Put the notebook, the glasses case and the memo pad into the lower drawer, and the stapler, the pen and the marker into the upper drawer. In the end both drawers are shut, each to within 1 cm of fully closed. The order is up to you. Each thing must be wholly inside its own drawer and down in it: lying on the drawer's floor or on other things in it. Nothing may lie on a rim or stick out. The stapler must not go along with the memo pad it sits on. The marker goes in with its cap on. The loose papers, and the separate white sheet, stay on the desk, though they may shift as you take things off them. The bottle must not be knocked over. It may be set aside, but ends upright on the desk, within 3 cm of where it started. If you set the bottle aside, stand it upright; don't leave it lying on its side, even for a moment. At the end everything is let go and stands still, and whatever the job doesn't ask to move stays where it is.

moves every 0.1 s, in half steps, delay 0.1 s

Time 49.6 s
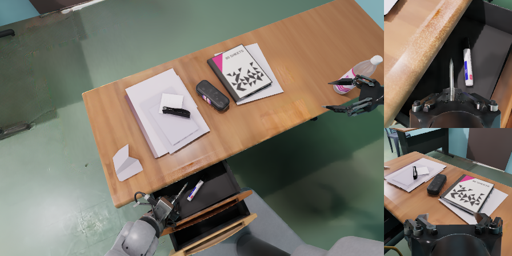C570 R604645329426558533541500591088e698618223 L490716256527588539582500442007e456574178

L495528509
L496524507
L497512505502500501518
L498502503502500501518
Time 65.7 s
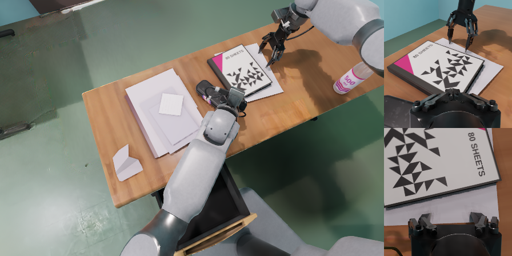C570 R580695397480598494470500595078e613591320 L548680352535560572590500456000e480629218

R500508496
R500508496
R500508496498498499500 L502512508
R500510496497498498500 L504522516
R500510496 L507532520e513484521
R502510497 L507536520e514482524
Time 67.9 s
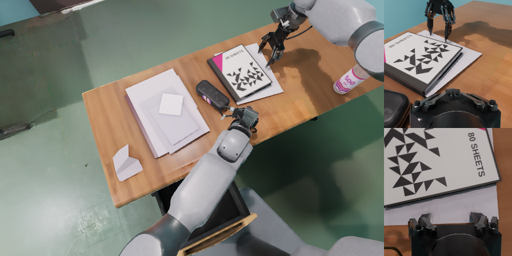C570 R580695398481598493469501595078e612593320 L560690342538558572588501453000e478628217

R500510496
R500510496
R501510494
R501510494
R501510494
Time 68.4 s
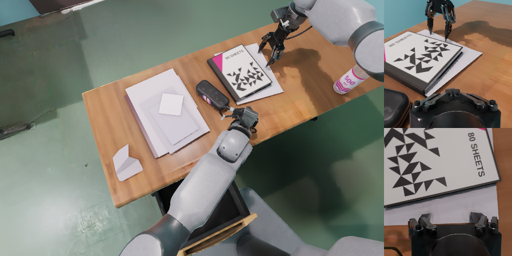C570 R580695398481598493469501595078e611593320 L560690341538558572588500453000e478628216

R501510494
R501510494
R501510494 L493500500500492500500
R501510494 L484500500500484500500
R501510494 L473500499501470498500
R501510494 L462500499504456498500
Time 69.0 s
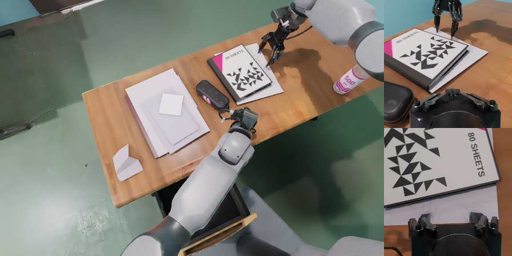C570 R580695398481598493469501595078e612593320 L556691342530559575593501462000e479630215

R501510494 L470502499504464498500
R501510494 L482500503503474495500e512516502
R501510494 L477496519502486497500e504492509
R501510494 L476500526
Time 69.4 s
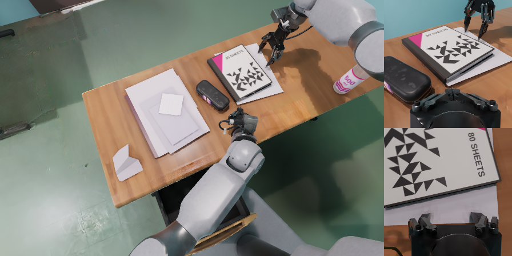C570 R580695398481598493469501595078e612593320 L549692342512557581599500485000e481637213

R501510494 L468498532
R501510494 L470498532
R501510494 L494496527502506501500
R501510494 L511494520502514501500
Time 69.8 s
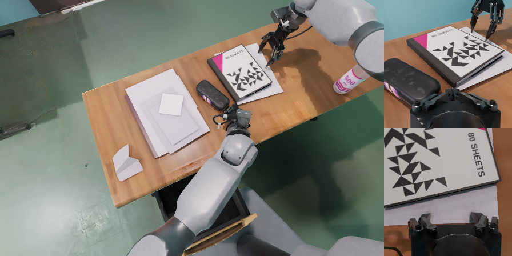C570 R580695398481598493469501595078e612593320 L545692347513557581599499485000e481634215

R501510494 L521496516502518501500
R501510494 L523496516502520501500
R501510494 L523496516502518501500
R501510494 L519494515502516501500
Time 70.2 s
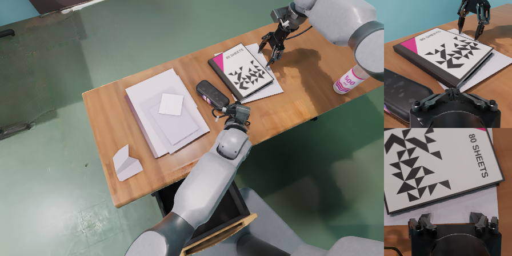C570 R580695398481598493469501595078e612593320 L550692350523557579596499472000e481631217

R501510494 L505498499499504502500
R501510494 L490502485496494502500
R501510494 L497506485
R501510494 L500506496
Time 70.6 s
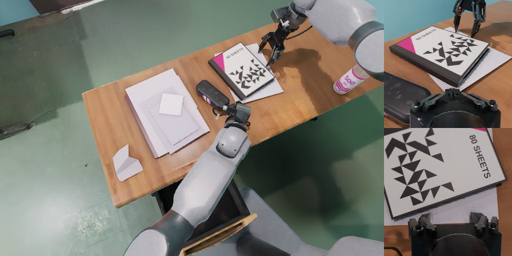C570 R580695398481598493469501595078e612593320 L550693349524558577595500470000e481630218

R501510494 L500508500
R501510494 L501510503
R501510494 L499510502
R501510494 L498508499
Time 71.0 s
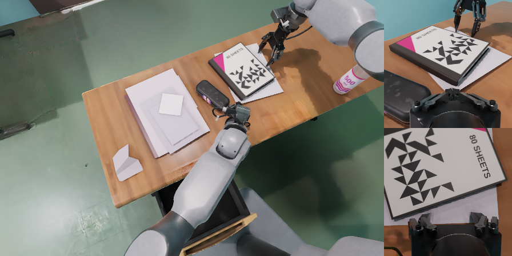C570 R580695398481598493469501595078e612593320 L550694349524558578595500470000e481631218

R501510494 L499508497
R501510494 L499508497
R501510494 L499508497
R501510494 L499508497
R501510494 L501506498
R501510494 L501506498
R499490495 L499510497
R498470496501498498500 L499514497
R472434505511492493484 L499514497
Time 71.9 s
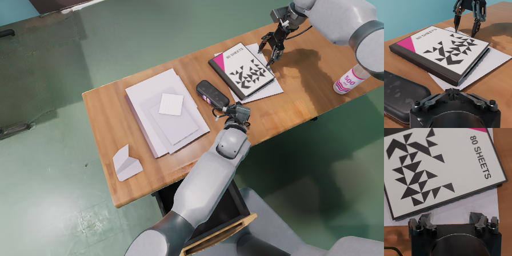C570 R579694397481598493469501595078e611591320 L550694349524557578595500470000e481631218

R449408512520486489485 L499512497
R403426516524480486466 L499512495
R381458519529478482474 L499512495
R372498522530478480460 L499512495
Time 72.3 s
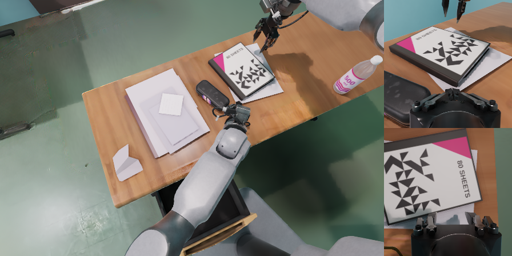C570 R567679402490599508459489591049e606577317 L551694349524557578595500470000e481631218

R374516527530478480473 L499512495
R388542526527480481469 L500512496
R398554525525482484481e410574481 L500512496
R431554520520488489492 L499512495
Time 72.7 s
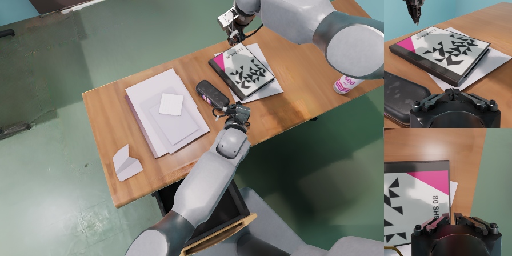C570 R541683407501596528443477579005e585582314 L551694349524557578595500470000e481631218

R453550514513492494500 L499512495
R475538511506496497500 L499512495
R486532508 L499512495
R504516493 L499512495
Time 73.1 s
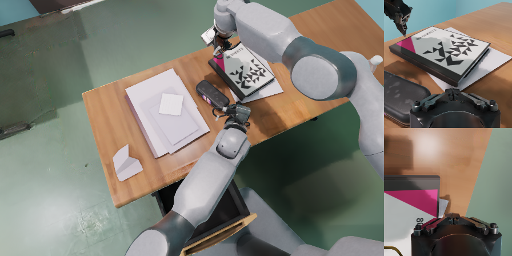C570 R532693410503593536438474574000e576593311 L551694349524557578595500470000e481631218

R515506478 L499512495
R529500461 L499512495
R538504453495500497500 L499512495
R548508440492500498500 L499512495
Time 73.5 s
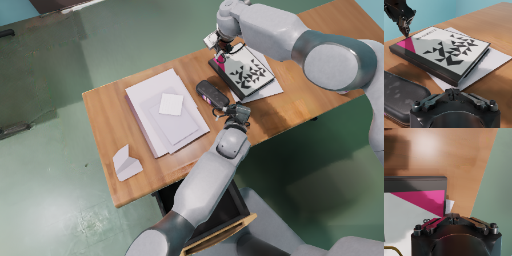C570 R535693406502593537439472574000e581584312 L551694349524557578595500470000e481631218

R558508434491500500500 L499512495
R567512428489500499500e573442509 L499512495
R566514425490500497500e572452507 L499512495
R557512424489500499500 L499512495
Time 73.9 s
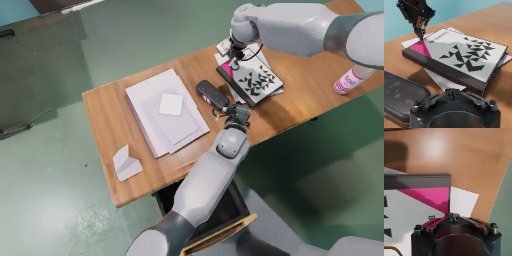C570 R546693396503594533439475575000e592571313 L551694349524557578595500470000e481631218

R557510424489498499500 L499512495
R564510428489498499500 L499512495
R564510428489500499500 L499512495
R563508430491500500500 L499512495
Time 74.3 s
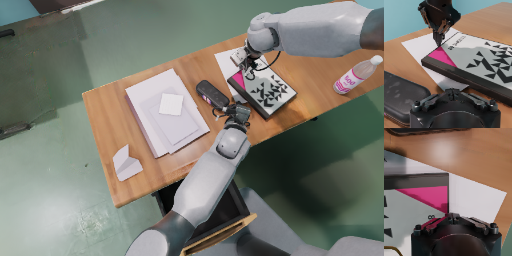C570 R557693383502596528438479576000e605563313 L551694349524557578595500470000e481631218

R563508430491500500500 L499512495
R563508430491500500500 L499512495
R560506431491500500500e572486491 L499512495
R560506431491500500500e573490489 L499512495
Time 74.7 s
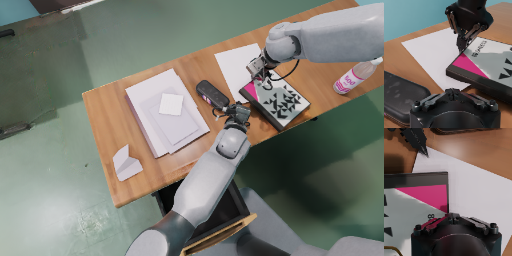C570 R568693370501597524438482577000e617557311 L551694349524557578595500470000e481631218

R559508430491500500500 L499512495
R546506443492500498500 L499512495
R535504458494500499500 L499512495
R519504479 L499512495
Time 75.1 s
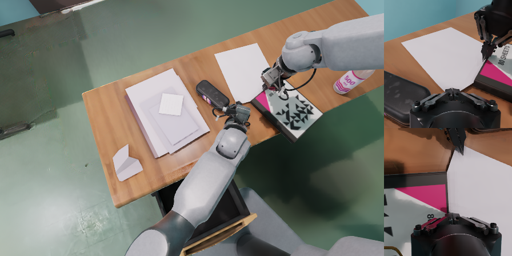C570 R578694359501598519438486577000e628555309 L551694349524557578595500470000e481631218

R510504490 L499512495
R505504496 L499512495
R505504496 L499512495
R505504496 L499512495
R505504496 L499512495
R505504496 L499512495
R505504496 L499512495
R504502498 L499512495
L499512495
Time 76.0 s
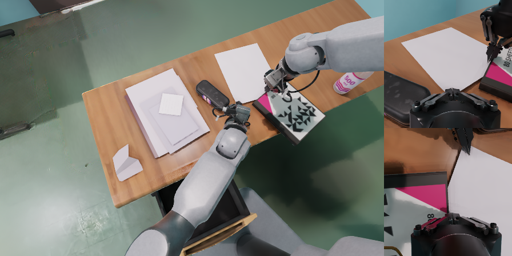C570 R579694358501598519438486577000e630554308 L551694349524557578595500470000e481631218

L499512495
L499512495
R502482497 L490500481
R506464494503500502500 L480488466
R520434477518498517514 L451472437497498501514
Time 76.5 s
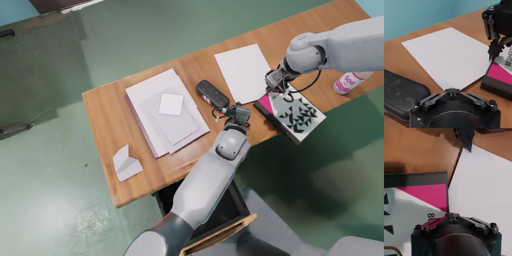C570 R581692357502598518438487578000e634553306 L550694347525558578595500470000e479630215

R534414457532496530509 L429456418497498501508
R544420426535494539516 L418448409500498500515
R549432415539492541509 L415450407502498501509
R554450409540494543516e598454356 L410460403500498500517
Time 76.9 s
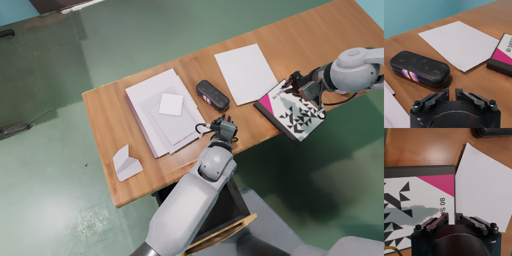C570 R590678350483590540442458570014e660547289 L534689330522560577596500472013e466625199

R563462405540494543511e550446376 L409462405500498500512e444444388
R572480403540496543517e525468424 L407464405499498502517e454442386
R576492407541496542511 L404468406499498502512
R578510408541496542517 L402472405499498502518
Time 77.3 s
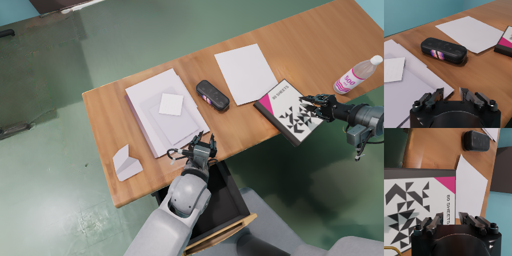C570 R601671334456565562456424548033e672543271 L514683309521562576597500474033e456616176

R581522410542498543511 L401474407499496502512
R587544409542496543517e546690600 L401474407499496502517
R589558408545494542512e564730557 L400474408499496502512
R571588416540492539507e596738461 L398476409499496502518
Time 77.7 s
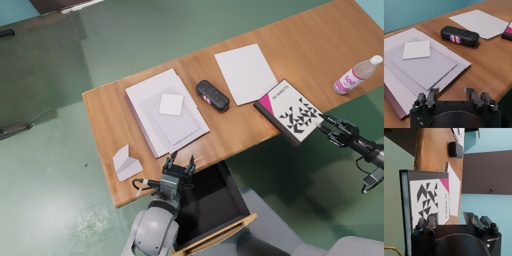C570 R614675319441531575480405524052e679563280 L494680289519564575597499476053e454608151

R542560450533492528500e586670427 L437482448502498501512
R530582443540488534500e597710358 L436484450502498501507
R506592457533488531500e583702354 L420482427500500500512
R485600470525490528500e565694358 L385480407498494503511
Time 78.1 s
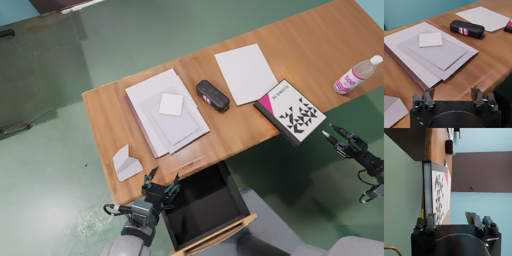C570 R625681314439514578489401509056e691584272 L480678274519565574597499476069e458602133

R467590474515490522500e543662384 L389480409498494503517
R462566483509492517500e524618414 L392480411501496503511
R481524501505500507500e508554449 L388482410501496503507
R500500507 L386484409499494502500
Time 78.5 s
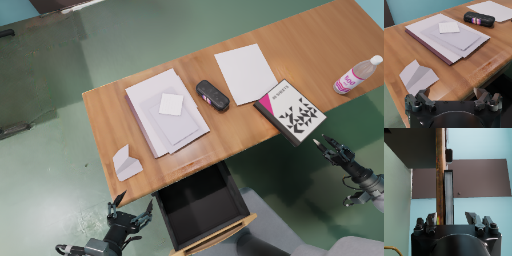C570 R622693310435501576499400501056e699604254 L459676255517566573598499478086e465597116

R501496505 L391484412
R500496504e509504457 L394484416
R500496504e509506443 L417488439
R508494507 L439490461
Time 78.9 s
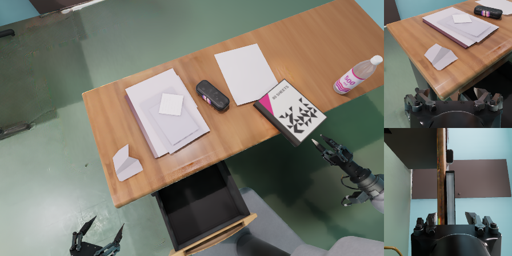C570 R622693310435501576500400501056e700606249 L439674237516567573598499480087e471596108

R501496503 L472490484
Re504502472 L488490498
Re503504470 L497490505
L499490506
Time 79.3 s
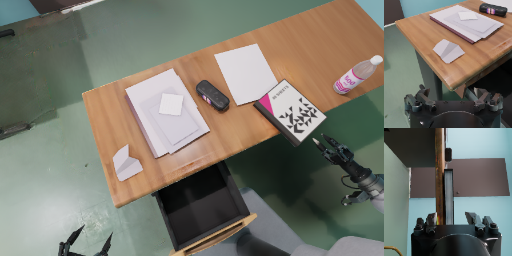C570 R622693311435500576500400500056e700606245 L434674232515567573598499481087e472595107

L499490506
L499490506
L500494504
L501496503
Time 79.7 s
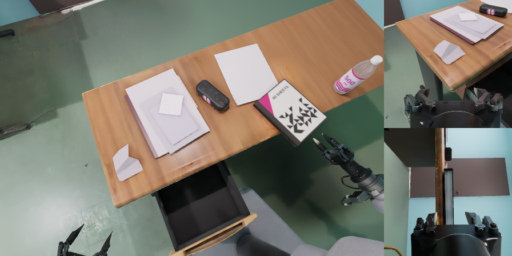C570 R622693311435500576500400500056e700606244 L434674233515567573598499481087e472595107

hold
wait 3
R483502518
R466502536
R453496549502502501500e497528482
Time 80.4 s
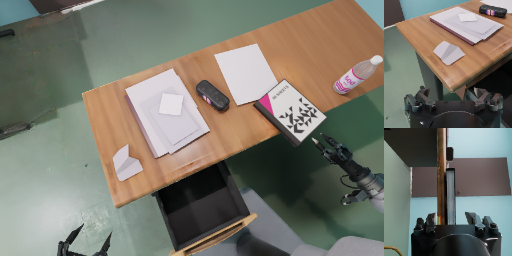C570 R621694313435501576499400501056e700608243 L434673233515566573598500480087e472595107

R451496553e498534476
R465492542
R472492533
R486496517499502502460
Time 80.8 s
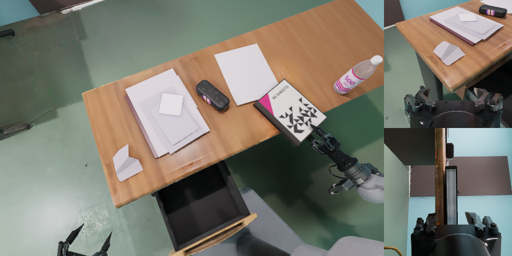C570 R613694321436501577500400501056e699613241 L434673233515566573598500480087e472595107

R493496508500502500460e500506493
R497498501500500500460
R500498500502500501474
R500500500500500500481
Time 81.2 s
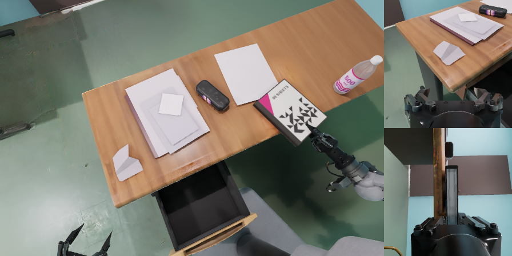C570 R611693323436500577500400500021e699613241 L434673233515566573598500480087e472595107

R500502500500500500481
R500502500500500500481
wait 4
R503480495
R506460490
R508416474500488500490
R505374466502474504490
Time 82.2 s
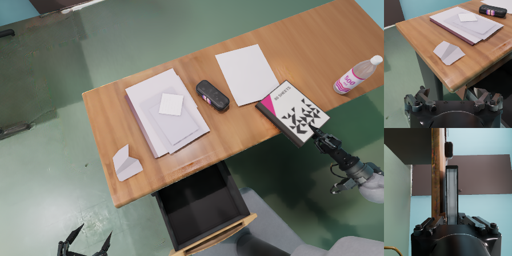C570 R613689321436503577498400502020e700606241 L434673233515566573598500480087e472595107

R489360450502464504490
R478366437503460502490
R447390419503456502490
R424418411503454502490
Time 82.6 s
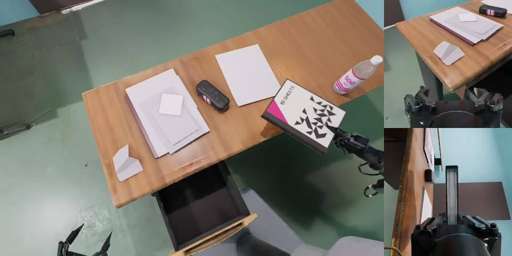C570 R611665309418502557498400502020e700581244 L434673233515566573598500480087e472595107

R400460408501452503490
R391490412501452505490
R384518417500448504490e481538618
R384532425500446504490e466550644
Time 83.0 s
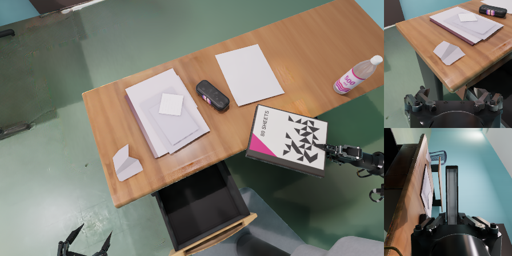C570 R591661290403502526498400501020e696576253 L434673233515566573598500480087e472595107

R387546428501446503490
R392552436502448504490
R391556440504446498490
R393562441504446489490
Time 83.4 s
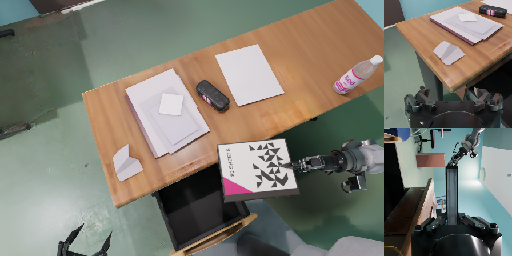C570 R569673275401504486496400501020e686589282 L434673233515566573598500480087e472595107

R394562448507460479490
R392564452512470475490
R394562451512484475490
R392564447511494476490e428556549
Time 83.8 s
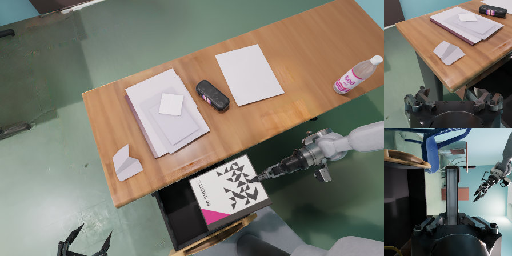C570 R548691265411525463477403491020e669599300 L434673233515566573598500480087e472595107

R397570446511498476490e425570542
R399576447508500477490
R408580452508498482490
R415584459508498482490
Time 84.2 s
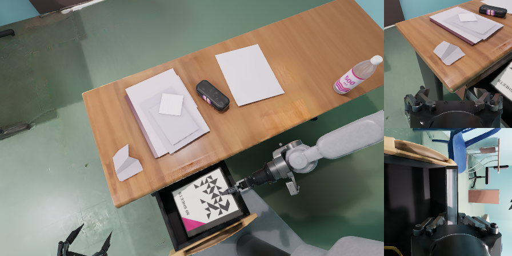C570 R529710255418545465458411482020e651612309 L434673233515566573598500480087e472595107

R439576474505500487490e427568507
R455558481502500497490e455560495
R474542492
R482526495
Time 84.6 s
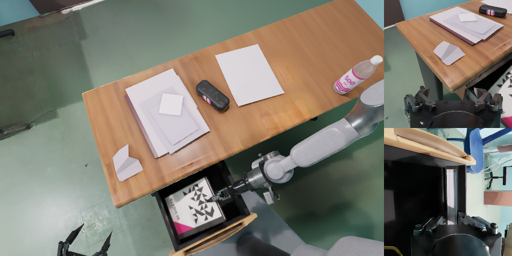C570 R519726250423554466450416479020e636625312 L434673233515566573598500480087e472595107

R482516499
R481514496
R488504498500500504523
R497498501501500503523
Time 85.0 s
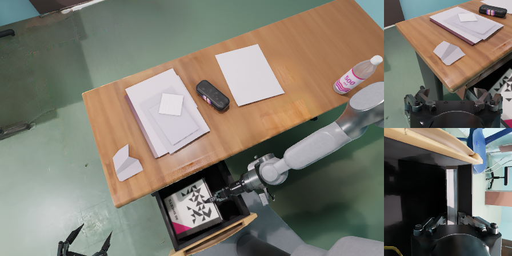C570 R517731250423554466450416479021e633628311 L434673233515566573598500480087e472595107

R499506502501500498537
R500518500503500495524
R495528497506500490531
R490532494506500485521
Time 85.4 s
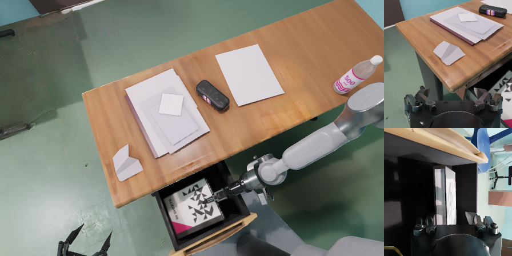C570 R518735250425558468447418477062e631629311 L434673233515566573598500480087e472595107

R487532495508500482522e474518497
R489536499510500478512e472520496
R494536499511500476507
R498536499512500475500
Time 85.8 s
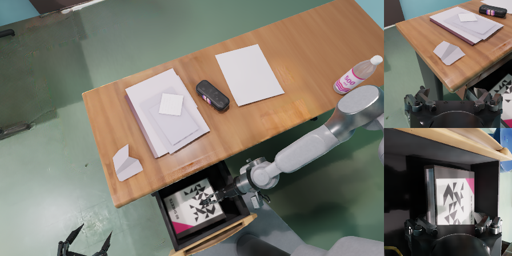C570 R519744250436572472434431472087e625632311 L434673233515566573598500480087e472595107

R499530502511500476500
R502524504510500478500
R504514505509500480500
R502506504507498483500
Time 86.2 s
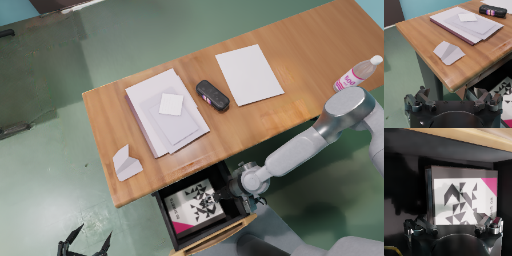C570 R522752252453586480421449466088e617634311 L434673233515566573598500480087e472595107

R502498504504498493500
R505492503e516500500
R504494500e519502499
hold
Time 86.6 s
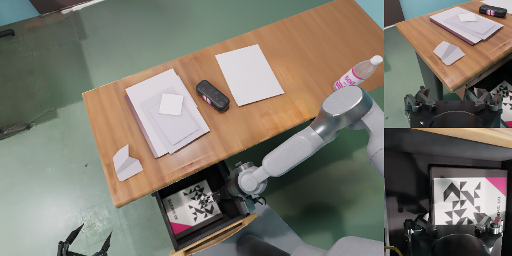C570 R523752253456588481419453465088e615633311 L434673233515566573598500480087e472595107

R498496496
R497496498
R497496498
hold
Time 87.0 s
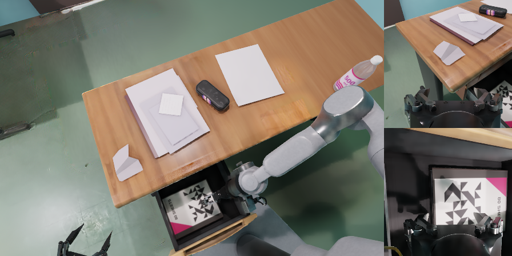C570 R523752253456588481419452465088e616633311 L434673233515566573598500480087e472595107

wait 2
R500480500 L506490517
R500458500499502502500 L515480534
R497416505491522504500 L535480580499500502500
R498386508484540504500 L549490611
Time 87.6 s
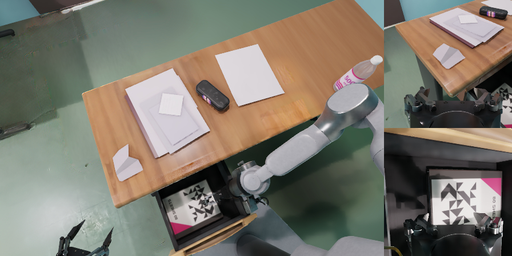C570 R523746253455587481419451468088e620631312 L435671238514567573598500482087e470596110

R498376508480548507500e591484494 L568498631500502500500
R498376508476552509500e592494484 L565506632
R504386514474556508500 L567510633498500499500
R502390517477554508500 L566516630
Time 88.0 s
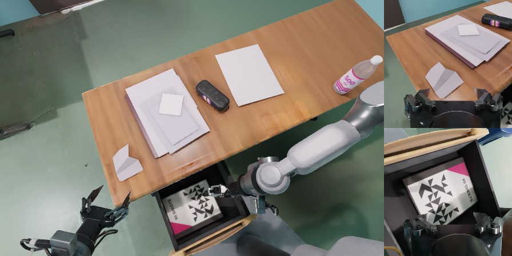C570 R523722256445583487416446508088e636627311 L446671264512568573599501483087e461598125

R503398523477552508500 L565518629498498499500
R502402529476554509500e563502474 L558522628
R505410540473550510500e572500467 L560522629497500501500
R504448521483526509500 L535516575
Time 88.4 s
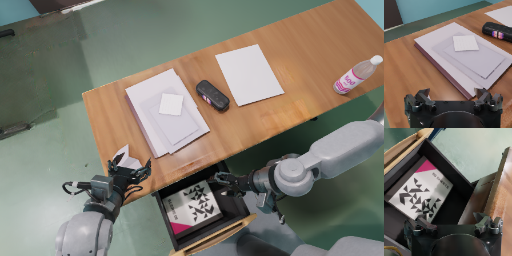C570 R523701262438578497431447549088e649625307 L459674291511568572599501484087e454602147

R503486511498508503500 L512506523
R502502497 L490506497
L495504497
L497504498
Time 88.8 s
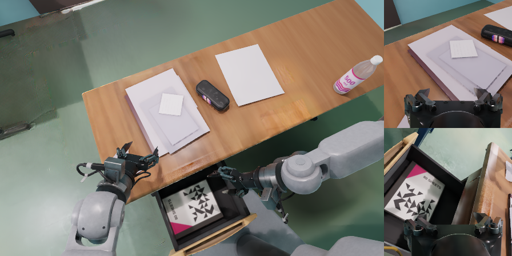C570 R524697264435576498436447556088e654625305 L462675297511569572599501484087e453603155

hold
hold
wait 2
R502484513489496507500 L506490513
R501466526479494516500 L513478526500498500500
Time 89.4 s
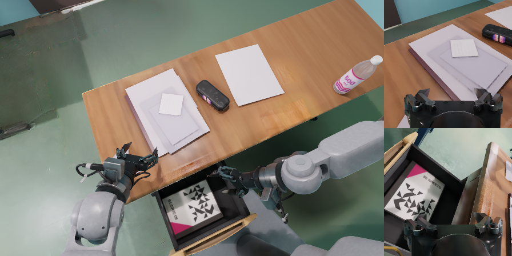C570 R523696264434575496436448557088e655623304 L462676297511569571599500484087e453603157

R510460575477518517500 L530480565
R513458595472538516500 L542490595500498500500e499486598
R516464601473548515500 L553512613498496499500e507488621
R516470597474552513500 L549524616
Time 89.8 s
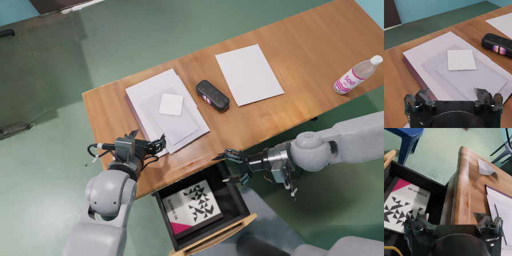C570 R524687277424565494454453575088e667612300 L469674312510569571599499487087e453603170

R516472590475554511500 L548538613499498502500
R515474587477554508500 L548544610498496499500
R513476581477556503500 L537546593e538508602
R513476581476556502500 L526540575e536500585
